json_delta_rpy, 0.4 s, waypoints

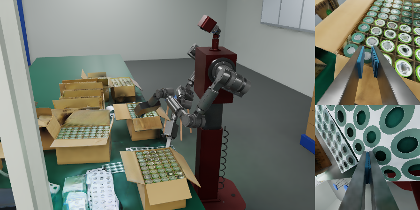R 292 114 16, 26 45 -85, -37 -77 -52, 0. L 442 -79 170, 33 -65 -69, -89 -46 0, 13. Camera 527 1774 917, -10 -93 -34, -99 10 0

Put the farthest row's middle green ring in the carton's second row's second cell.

{"right": {"position": {"x": -1.7, "y": -1.6, "z": -1.5}, "rotation": {"roll": -0.6, "pitch": 0.2, "yaw": 0.0}}, "left": {"position": {"x": 17.6, "y": 57.9, "z": 32.8}, "rotation": {"roll": 0.0, "pitch": 0.0, "yaw": 0.7}, "grip": 0.49}}
